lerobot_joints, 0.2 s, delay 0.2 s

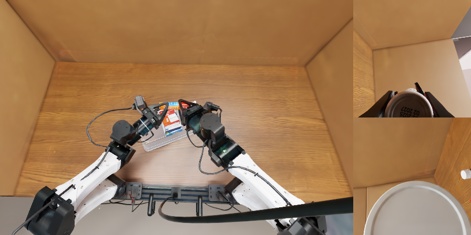R joints 39 60 41 5 3 99, 299 -18 303, 79 58 -19, -22 -2 -98, 28. L joints -28 61 25 43 19 -84, 292 34 304, 67 -73 10, -16 -1 99, 28. Camera -8 -21 874, 41 3 -91, 3 -100 -2
{"right_j1.pos": 39.0, "right_j2.pos": 59.6, "right_j3.pos": 41.2, "right_j4.pos": 5.2, "right_j5.pos": 2.8, "right_j6.pos": 99.0, "right_grip.pos": 31, "left_j1.pos": -28.5, "left_j2.pos": 61.1, "left_j3.pos": 25.0, "left_j4.pos": 42.9, "left_j5.pos": 19.2, "left_j6.pos": -84.0, "left_grip.pos": 31}

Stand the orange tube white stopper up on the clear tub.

{"right_j1.pos": 39.0, "right_j2.pos": 59.6, "right_j3.pos": 41.2, "right_j4.pos": 5.2, "right_j5.pos": 2.7, "right_j6.pos": 99.2, "right_grip.pos": 26, "left_j1.pos": -28.4, "left_j2.pos": 60.9, "left_j3.pos": 25.4, "left_j4.pos": 42.4, "left_j5.pos": 19.3, "left_j6.pos": -83.9, "left_grip.pos": 94}
